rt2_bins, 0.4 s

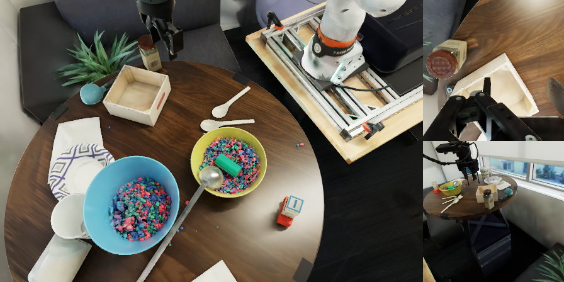R 518 -70 165, 2 -2 -100, -18 98 -2, 67. Camera 654 431 676, -21 -40 -89, -88 47 -1

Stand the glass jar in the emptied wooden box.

0 134 65 117 127 128 120 58
